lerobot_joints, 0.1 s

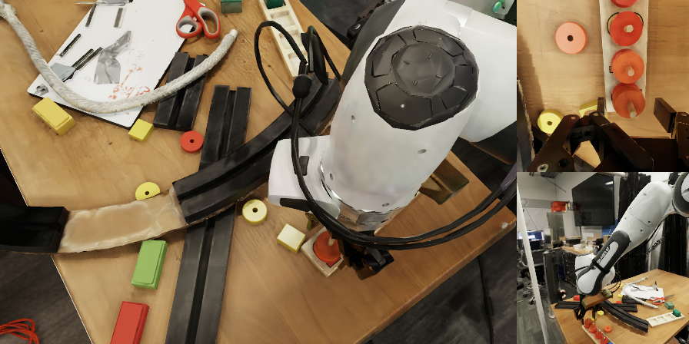R joints 12 28 2 -116 -2 145 26, 585 147 47, 0 0 -100, 17 99 0, 57. Camera 778 199 596, -33 -31 -89, -70 71 1
{"j1.pos": 12.1, "j2.pos": 28.5, "j3.pos": 2.1, "j4.pos": -116.1, "j5.pos": -2.3, "j6.pos": 144.9, "j7.pos": 25.8, "grip.pos": 69}

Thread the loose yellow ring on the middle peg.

{"j1.pos": 12.2, "j2.pos": 27.2, "j3.pos": 2.1, "j4.pos": -116.4, "j5.pos": -2.2, "j6.pos": 143.9, "j7.pos": 25.8, "grip.pos": 69}
